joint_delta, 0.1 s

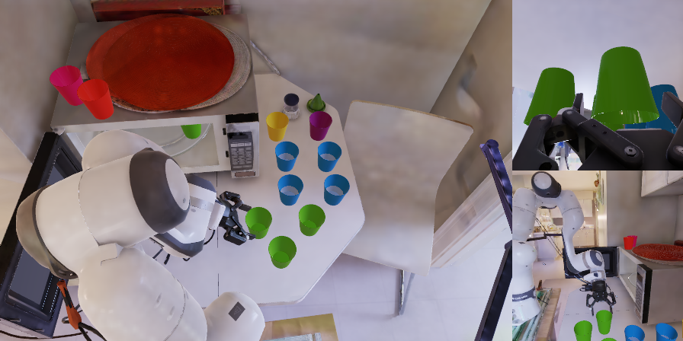R joints 47 22 -44 -148 -58 145 148, 393 -124 68, -1 -71 -71, 100 1 -2, 88. Camera -96 -73 1093, 54 -7 -84, -13 -99 0

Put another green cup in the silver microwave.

R486527490508482527516501
